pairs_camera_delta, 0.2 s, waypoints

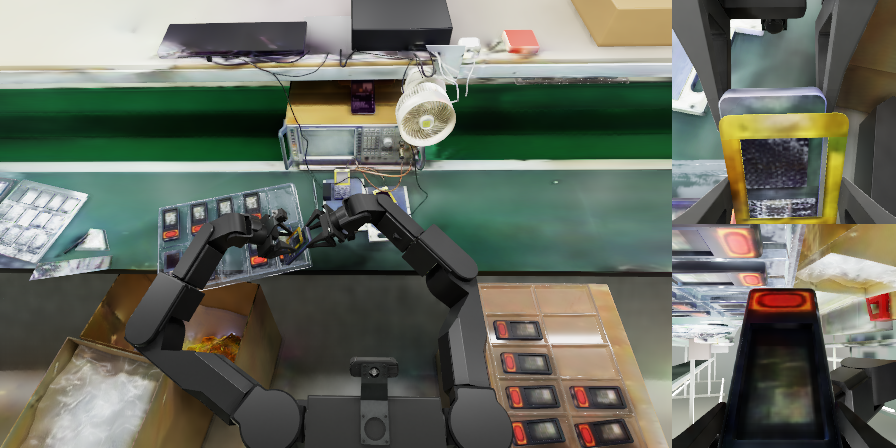R -77 37 1142, -84 46 29, 24 80 -55, 53. L -125 49 1130, 77 22 60, 21 80 -57, 53. Camera 1860, -3 -56 -83

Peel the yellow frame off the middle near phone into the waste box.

R: position x=+1 y=+0 z=+0 rotation rx=+0.2 ry=+0.0 rz=+0.0 grip=-11 | L: position x=-6 y=-4 z=-3 rotation rx=+0.5 ry=-0.6 rz=-0.9 grip=-3
